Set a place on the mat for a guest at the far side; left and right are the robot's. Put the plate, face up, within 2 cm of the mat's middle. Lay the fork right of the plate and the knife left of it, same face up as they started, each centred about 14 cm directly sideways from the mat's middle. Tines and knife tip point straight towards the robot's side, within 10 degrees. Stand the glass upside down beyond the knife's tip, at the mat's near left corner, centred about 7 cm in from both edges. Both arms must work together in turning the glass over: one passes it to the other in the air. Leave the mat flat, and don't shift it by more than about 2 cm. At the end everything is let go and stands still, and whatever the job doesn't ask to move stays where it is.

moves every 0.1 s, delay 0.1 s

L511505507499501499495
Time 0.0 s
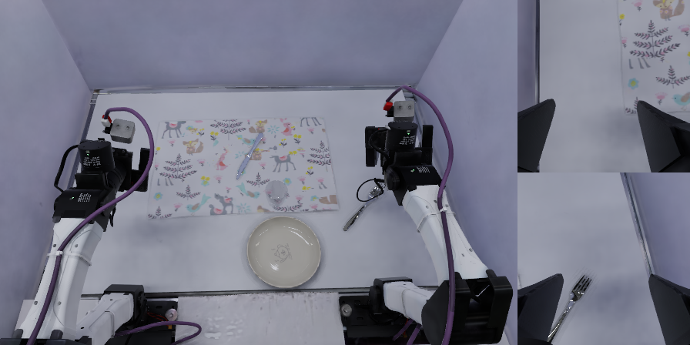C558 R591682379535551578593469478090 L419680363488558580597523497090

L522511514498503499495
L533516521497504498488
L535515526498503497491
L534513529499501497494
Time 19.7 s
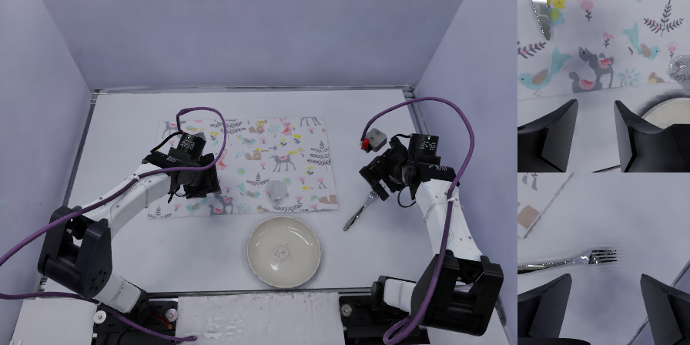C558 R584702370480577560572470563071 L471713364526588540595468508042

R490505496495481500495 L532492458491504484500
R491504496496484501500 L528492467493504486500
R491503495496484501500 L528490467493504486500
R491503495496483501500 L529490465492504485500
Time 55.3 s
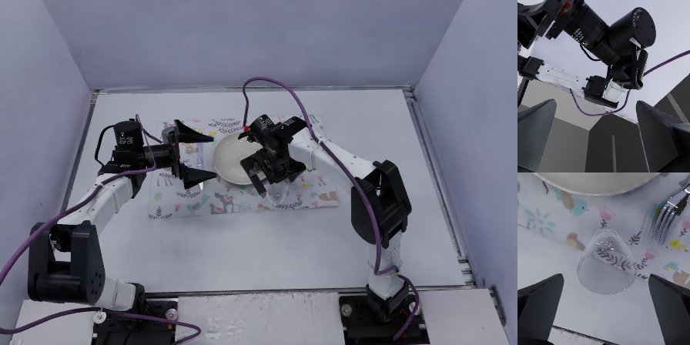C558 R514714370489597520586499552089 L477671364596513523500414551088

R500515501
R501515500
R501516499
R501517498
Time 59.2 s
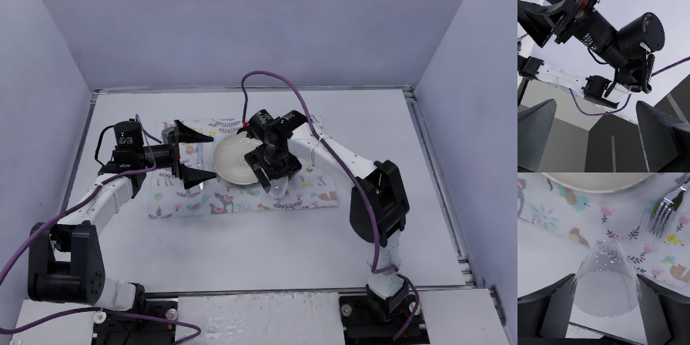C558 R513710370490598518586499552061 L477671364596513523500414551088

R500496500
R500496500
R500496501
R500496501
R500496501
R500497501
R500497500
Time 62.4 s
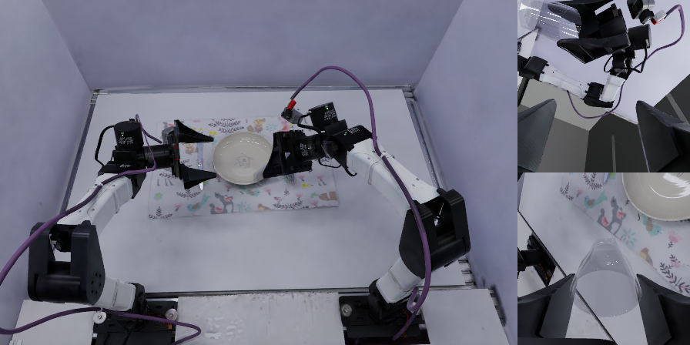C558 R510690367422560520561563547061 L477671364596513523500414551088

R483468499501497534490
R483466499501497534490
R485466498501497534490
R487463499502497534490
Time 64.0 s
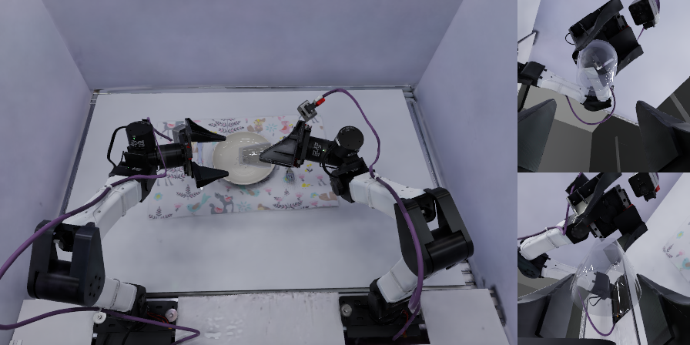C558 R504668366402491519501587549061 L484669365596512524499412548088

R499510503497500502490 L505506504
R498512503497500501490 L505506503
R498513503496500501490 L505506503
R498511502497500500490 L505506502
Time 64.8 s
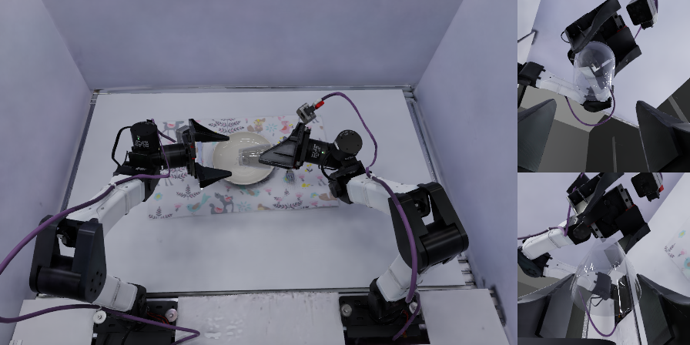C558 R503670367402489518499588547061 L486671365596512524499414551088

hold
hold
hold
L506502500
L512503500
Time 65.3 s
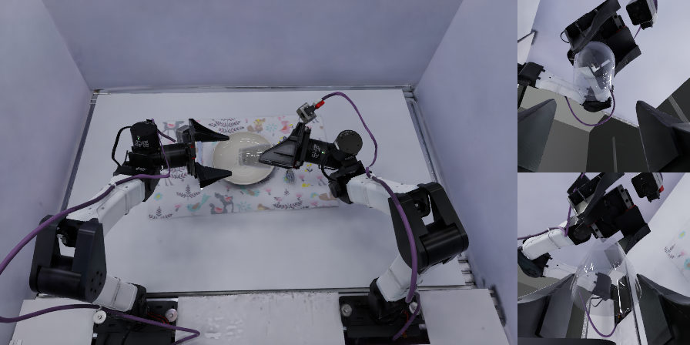C558 R504670367402489519499588547061 L486671365596512524499413550088

L522504500
L526504501
L522502503
L518500504
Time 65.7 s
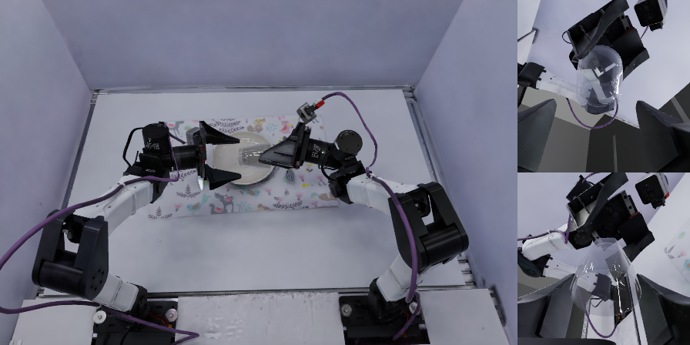C558 R503670367402489519499588547061 L493672364597513522500414551088

L515498506
L514496505
L513495505
L510494505
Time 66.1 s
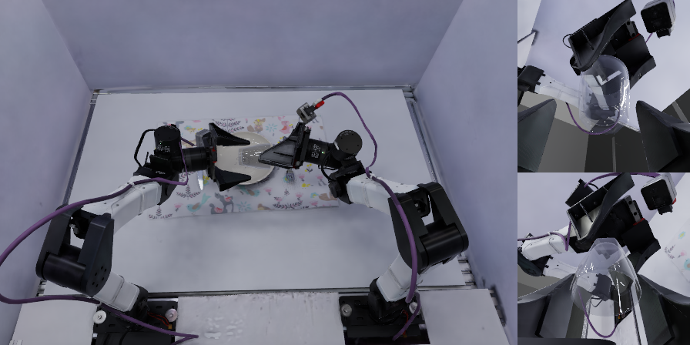C558 R503670367402489519499588547061 L498674364597514522500415552088

L509492505
L509490505503499499500
L510490505503499499500
L509489505503499499500
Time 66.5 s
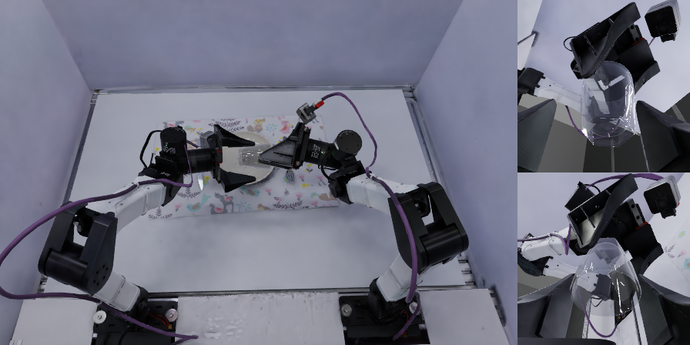C558 R503670367402489519499588547061 L501675364596515522501415553088

L507487506504499499500
L504486506504499499500
L502486506504499499500
L502487505504499499500
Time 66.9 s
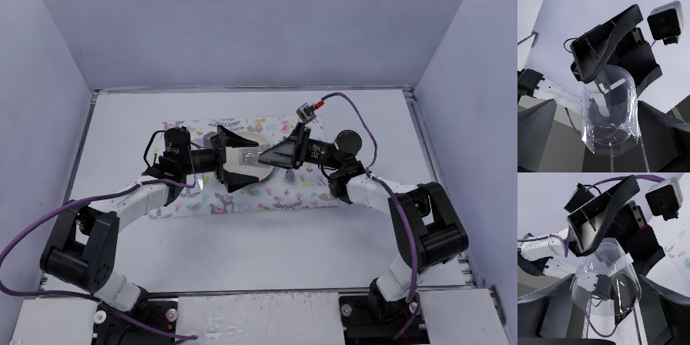C558 R503670367402489519499588547061 L502676364596515523501416554088

L502487505504500499500
L502487504504500499500
L501489503503500499500
L500496501
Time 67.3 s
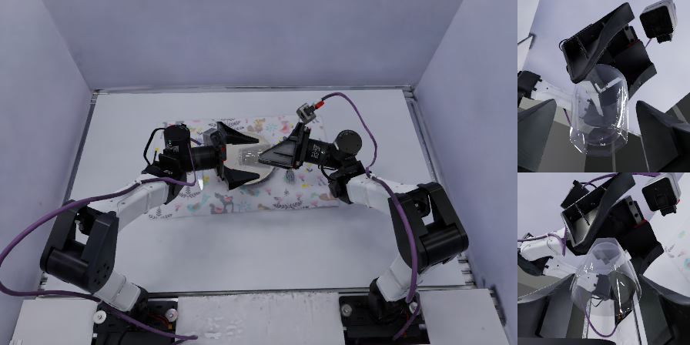C558 R503670367402489519499588547061 L503673366596514524500414551088

hold
hold
L500500500500500500460
L500500500500500500460
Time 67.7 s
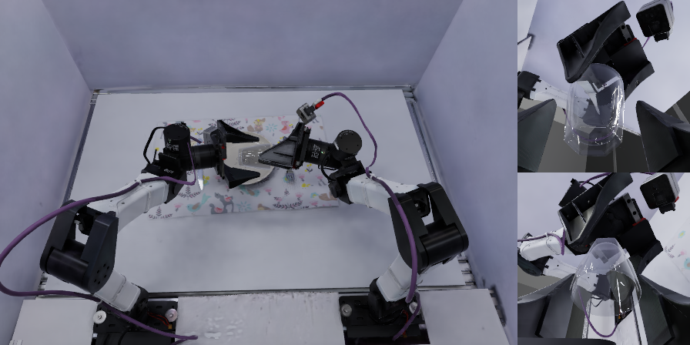C558 R503670367402489519499588547061 L503672366596513524499414551082

L500500500500500500460
L500500500500500500460
L500500500500500500460
L500500500500500500460
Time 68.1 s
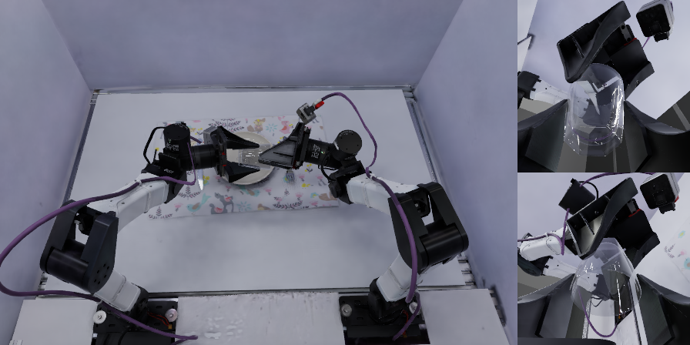C558 R503670367402489519499588547061 L503672366596513524499414551057

hold
hold
R500500500500500500529
R500500500500500500529
R500500500500500500528
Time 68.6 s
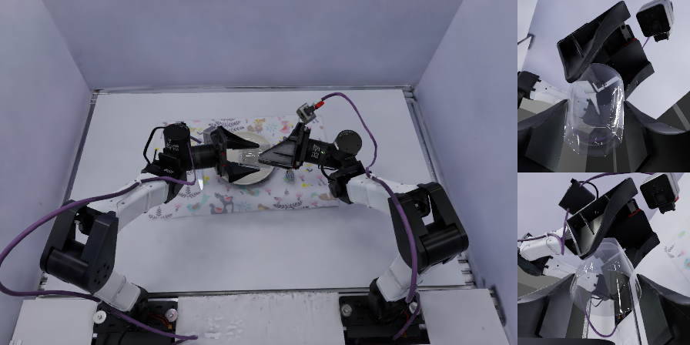C558 R503670367402489519499588547074 L503672366596513524499414551057

hold
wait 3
R510500500 L496500500
R520500500 L491500500
R532500500 L484502500500500502490
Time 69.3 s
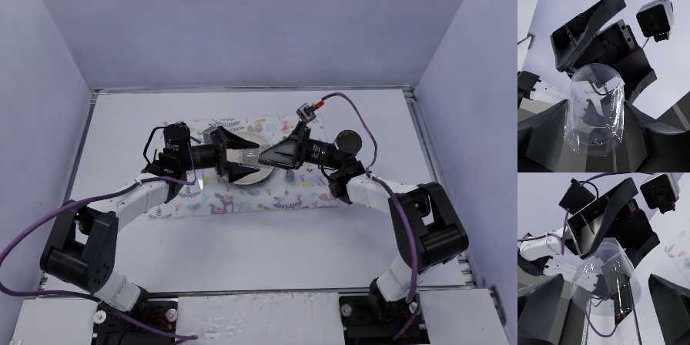C558 R504670367402489519499588547089 L503672366596513524499414551057

R541499501 L477505499500501505490
R538499499 L469511500500501512490
R531500496500497499500 L465513499501501517490
R527504493499498494500 L464513497502502522490
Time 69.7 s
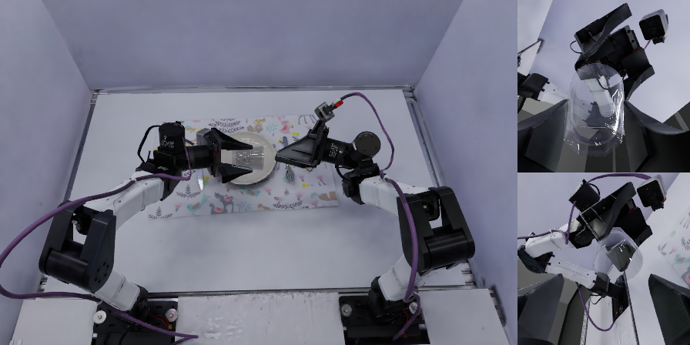C558 R515670368403489522501588547089 L497677368594521525505415553057

R528507493499500489500 L463517493501503525490
R533513495497502483500 L462524492499503528490
R536521497496504478500 L460531492497502529490
R537528499493505474500 L459535492495502530490
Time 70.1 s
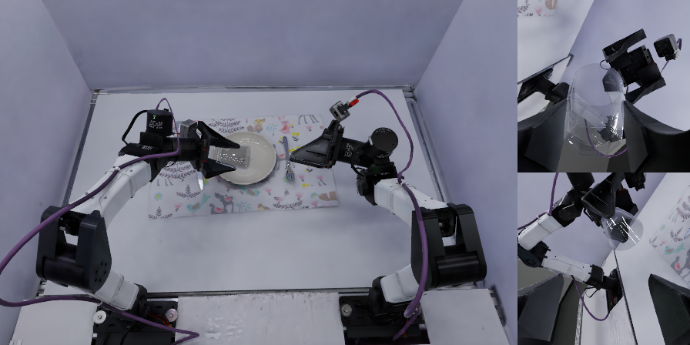C558 R523669367403497525510587549089 L488679370588540526524416549057

R537532499491505473500 L458540493494501531490
R540536496490506471500 L458542494493501531490
R544537493489507470500 L457540494494501531490
R546536490490507468500 L457536496494501531490
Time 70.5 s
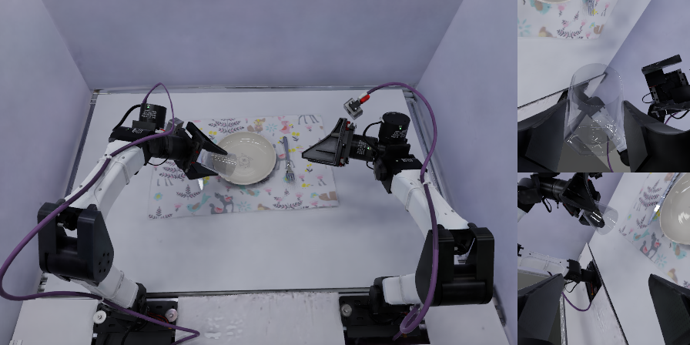C558 R532673369407518532532583545089 L478687371573564525546427550057

R546534487491507468500 L456534497495500531490
R544533486491506470500 L455533497495500531490
R543532486490506471500 L454533497495499530490
R542529489491506472500 L454532498495499530490
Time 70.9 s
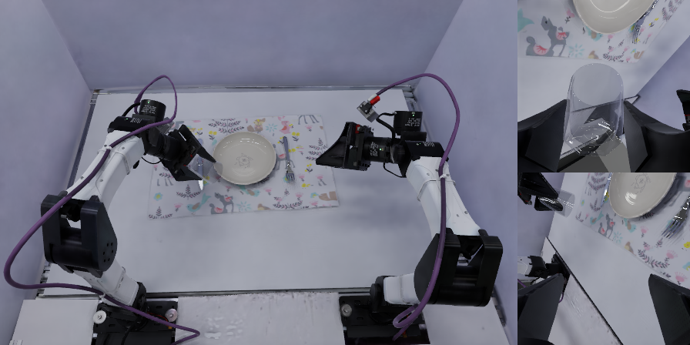C558 R545680369420545539559572537089 L467696372552582524565444551057

R542524492492506473500 L453531499496499531490
R543524494493506473500 L453530500496499531490
R544523495493507474500 L453529500496499531490
R544522496493507474500 L454528500496499531490
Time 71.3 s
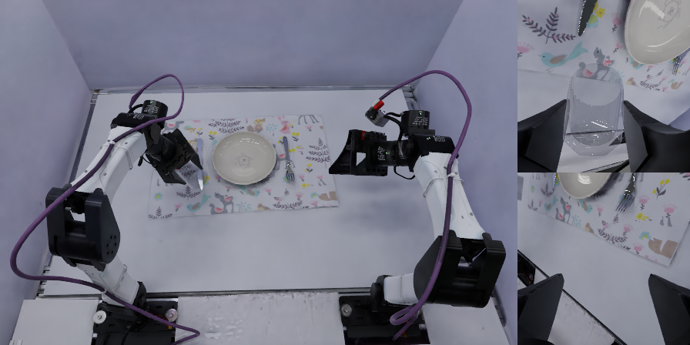C558 R556687367438567541578555529089 L456704373527594522578465552057

R544520497493508474500 L454527500497498531490
R544519498494508473500 L457528500497498529490
R543518498495508474500 L463529499497499525490
R534513499495506481500 L473525497497500519490
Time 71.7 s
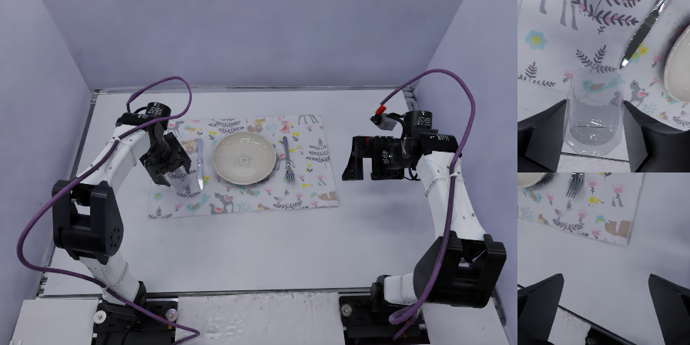C558 R566692366457580542590536522089 L446710374504598522583485554057

R530511498496505483500 L481527494497500513490
R526510498496504486500 L487525493497500508490
R524510498496504487500 L491524493497500506490
R521510498496503489500 L493522494497500505490
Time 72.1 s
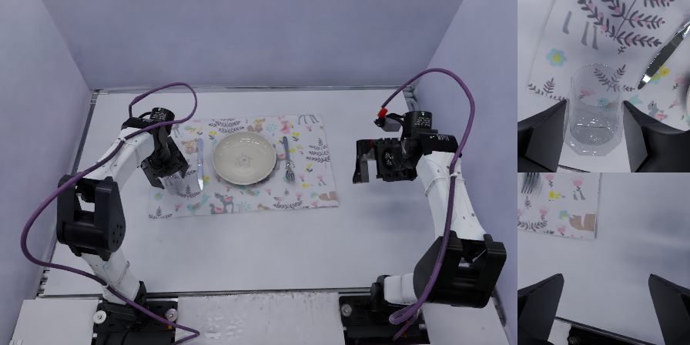C558 R575695366478588543597517516089 L441717375491597521584496554057

R516509497496503492500 L494518494498500504490
R513509498496502493500 L494516493497500503490
R512509498496502494500 L494514493497500503490
R512510498496502494500 L495514493497500503490
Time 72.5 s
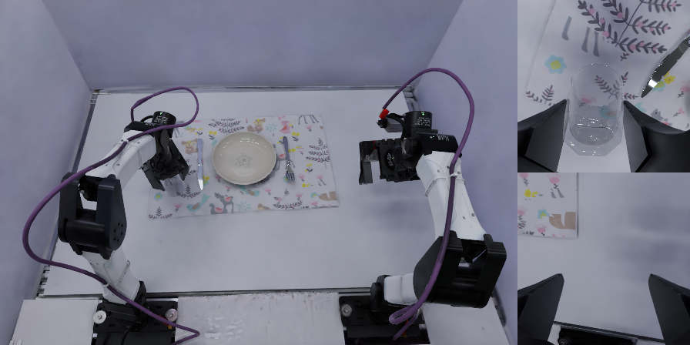C558 R579696366487589543599509513089 L440720375490597522584497553057

R512511498496502494500 L495515491497500503490
R512511498496502494500 L494516490496499503490
R509510499497501496500 L494514490496499503490
R505508499497500498500 L495511491496499503490
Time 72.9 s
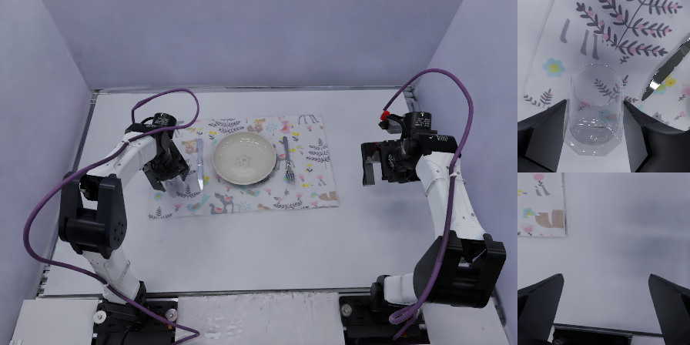C558 R582697365494591542599502510089 L440721376490597522585497553057

R503508500497499499500 L495510491496499503490
R502507500 L495509490496499503490
R501507500 L495509490496499503490
R501506500 L495509490496499503490
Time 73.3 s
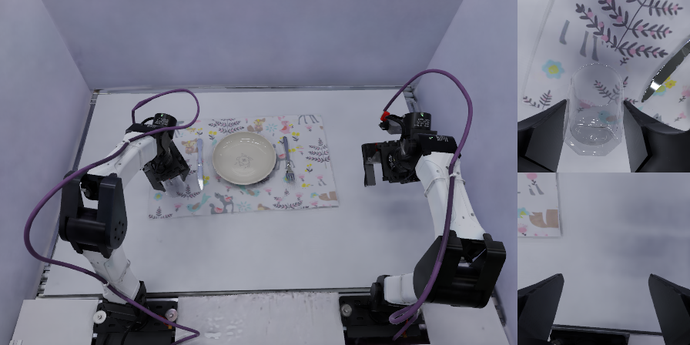C558 R583697365495591541600501510089 L440722376489597522585497553057

R500506500 L495508491497500502490
R500506500 L497506493498500502490
R500504499 L498503496
hold
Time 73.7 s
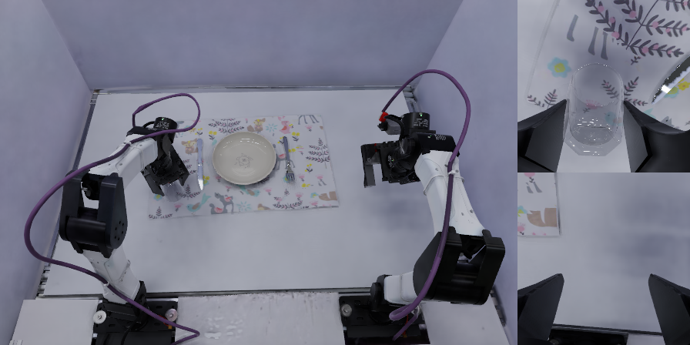C558 R583699365495592540599501511089 L439724373487597519584501554057

L500498501
hold
hold
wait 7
L500499501500500500528
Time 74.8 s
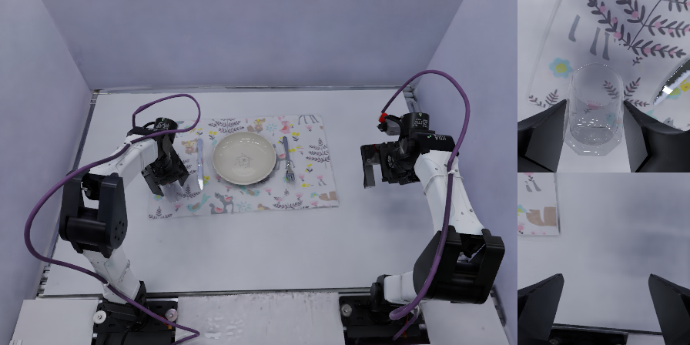C558 R583699365495592539599501511089 L439724373487597519584501554057

L500499501500500500528
L500499501500500500527
hold
hold
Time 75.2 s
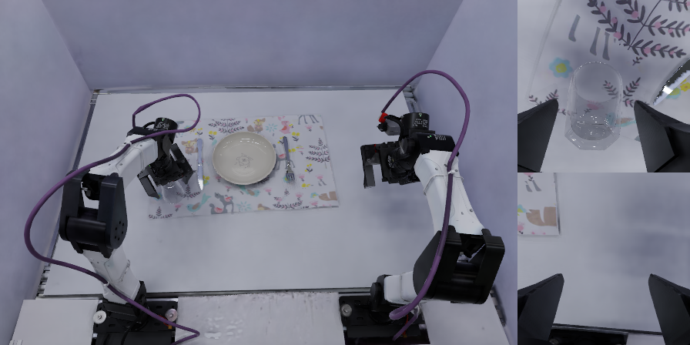C558 R583699365495592539599501511089 L439724373487597519584501554084

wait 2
L500488501
L500478501
L500463500
L500454498
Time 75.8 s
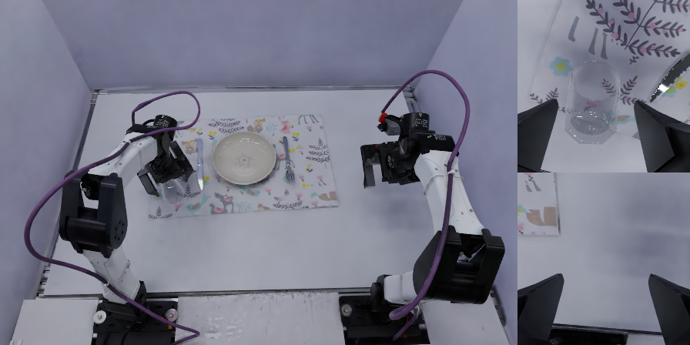C558 R583699365495592539599501511089 L439721375487597520584501554084

L499453494
L498456491
L492466480497498500500
L486475472497496500500
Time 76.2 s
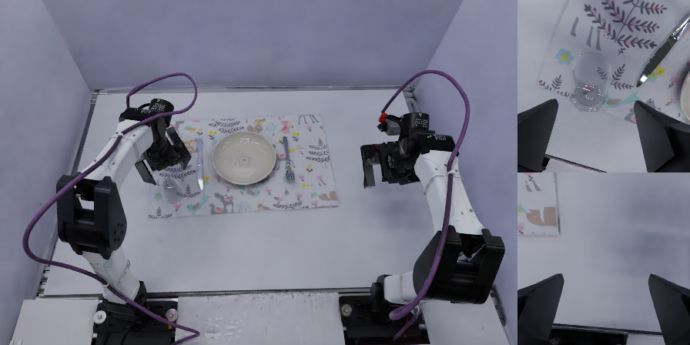C558 R583699365495592539599501511089 L439709377487597522584499554084

L478482462497493500500
L474487459498491500500
L471493459497490500500
L474497465497490500500
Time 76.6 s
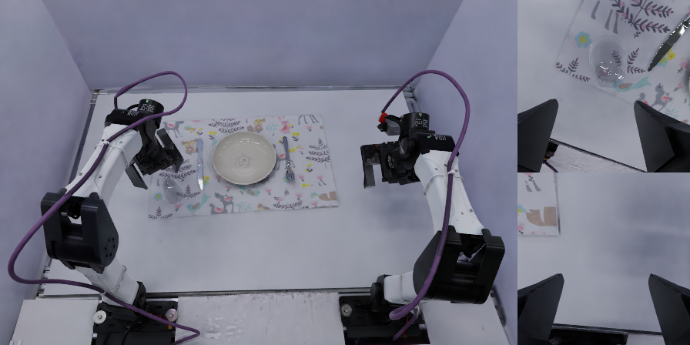C558 R583699365495592539599501511089 L435702368487597521583499556084

L482501476497493500500
L485503480497494500500
L487503482497494500500
L487503481497494500500
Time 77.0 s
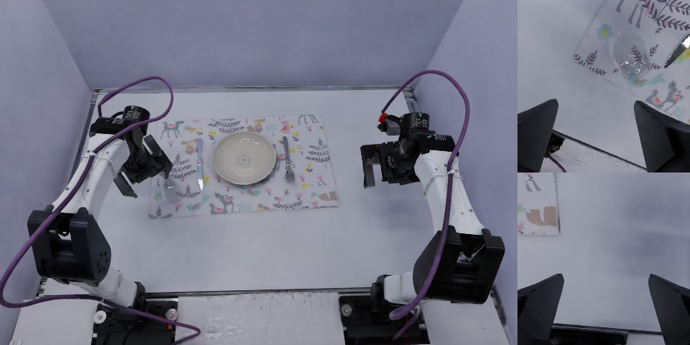C558 R583699365495592539599501511089 L431701363486597521580499560084

L487501482497494500500
L488501483498495500500
L489502483498495500500
L489503483497495500500
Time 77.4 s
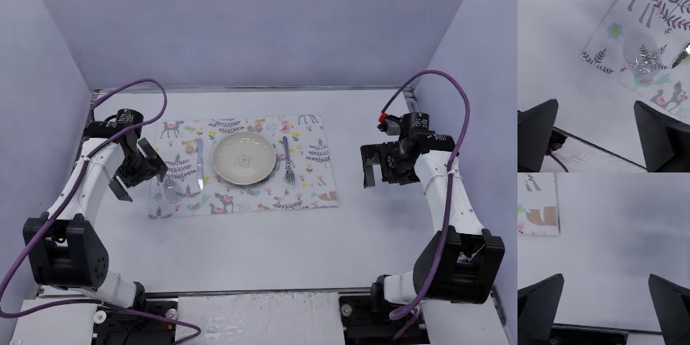C558 R583699365495592539599501511089 L428700359485597520578499563084

L490502484497495500500
L491503486497496500500
L493504488497496500500
L494504489497497500500
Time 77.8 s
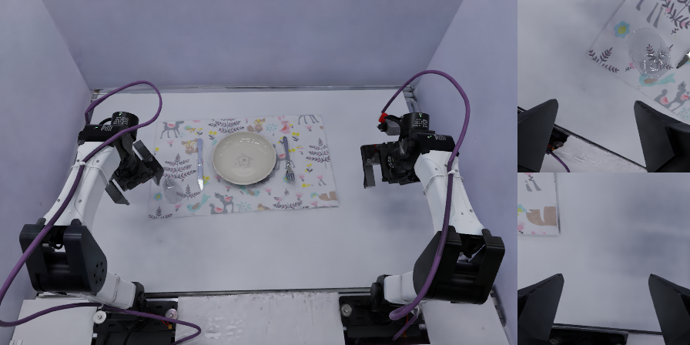C558 R583699365495592539599501511089 L426700357485597519576499565084

L495504491498497500500
L495504491498497500500
L495503491498497500500
L496502493
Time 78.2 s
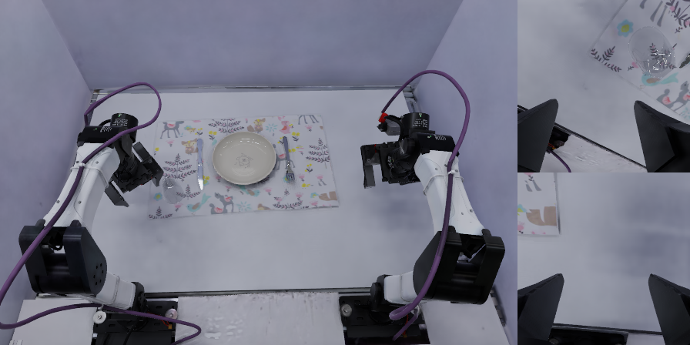C558 R583699365495592539599501511089 L426701356484597518576500565084

L498501496
L499501497
hold
hold
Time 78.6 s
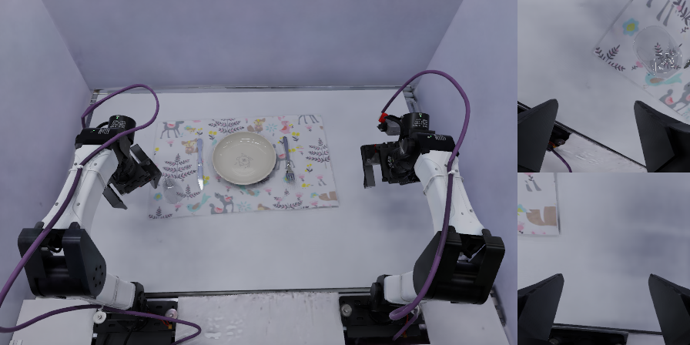C558 R583699365495592539599501511089 L425701355484597517575500566084

hold
hold
hold
hold
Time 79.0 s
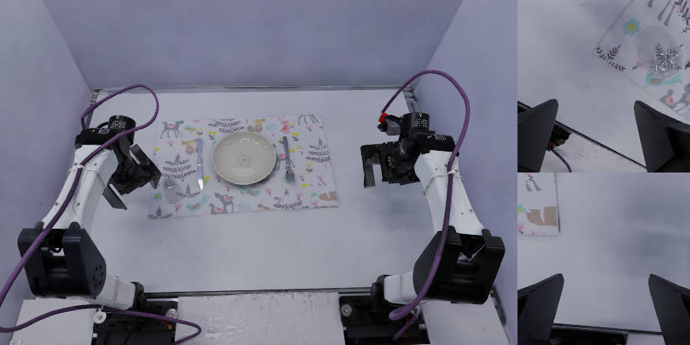C558 R583699365495592539599501511089 L425701355484597517574500567084

hold
hold
hold
hold
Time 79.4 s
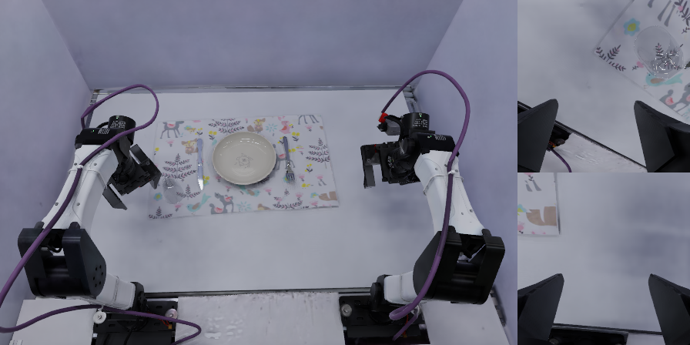C558 R583699365495592539599501511089 L425701355484597517574500567084

hold
hold
hold
hold
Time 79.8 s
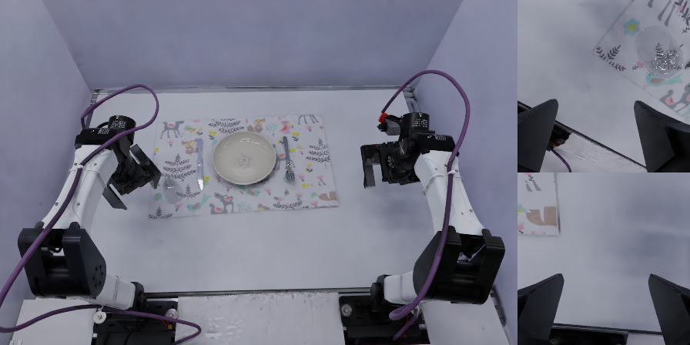C558 R583699365495592539599501511089 L425701355484597517574500567084

done
